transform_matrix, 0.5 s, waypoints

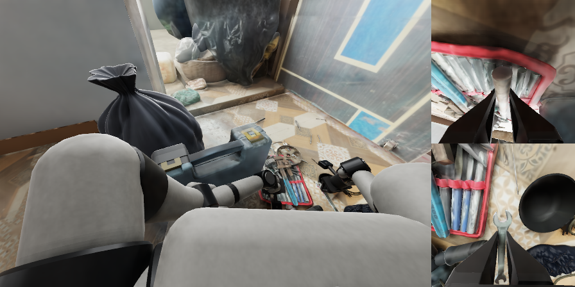R 397 -450 70, 13 3 -99, 19 -98 -1, 13. L 412 -205 27, 30 -16 -94, 1 99 -16, 21. Base. Camera 60 60 733, 69 2 -73, 3 -100 0
right matrix: 0.973 0.192 0.128 0.397 0.189 -0.981 0.030 -0.450 0.132 -0.005 -0.991 0.070; gripper: 0.013
left matrix: -0.953 0.012 0.302 0.412 -0.038 0.987 -0.157 -0.205 -0.299 -0.161 -0.940 0.027; gripper: 0.021
base: 0.000 0.000 0.000

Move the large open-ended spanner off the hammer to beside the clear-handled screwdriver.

right matrix: 0.975 0.186 0.119 0.387 0.183 -0.982 0.035 -0.452 0.124 -0.012 -0.992 0.027; gripper: 0.000
left gripper: 0.019
